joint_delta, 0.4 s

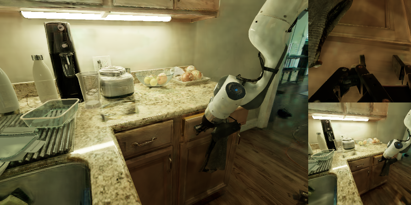R joints -8 35 21 -127 -116 150 125, 549 118 -127, 54 -20 -82, 17 98 -13, 46. Camera 104 699 314, 78 -51 -36, -56 -83 -3

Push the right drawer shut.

R498561483608546518410499
